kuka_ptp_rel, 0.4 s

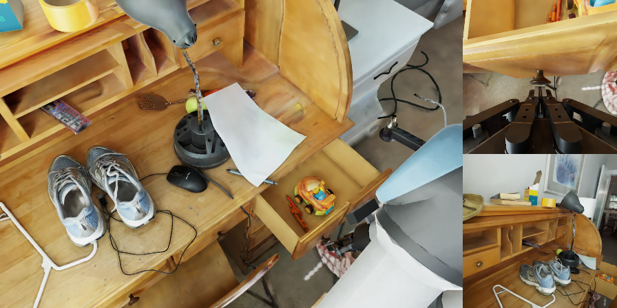R joints -263 -46 122 -151 -63 -82, 298 -400 44, 42 28 -86, 0 -95 -31, 1. Camera 176 31 1015, 44 -34 -83, -61 -79 0

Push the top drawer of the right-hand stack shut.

PTP_REL {A1 7.56, A2 2.34, A3 -5.30, A4 -0.99, A5 1.55, A6 8.37}
GRIP(0.3)
